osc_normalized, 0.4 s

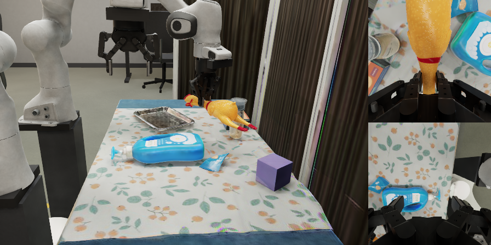R 334 -216 303, -3 3 -100, -100 -5 3, 85. L 570 46 149, 0 0 -100, -83 -55 0, 23. Camera 401 -998 463, 9 93 -35, 100 -9 2

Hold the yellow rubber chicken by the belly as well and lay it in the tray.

[0.102, 0.256, -0.050, 0.078, -0.005, 0.070, -1.00, -0.106, 0.161, 0.001, -0.011, 0.011, -0.014, 1.00]
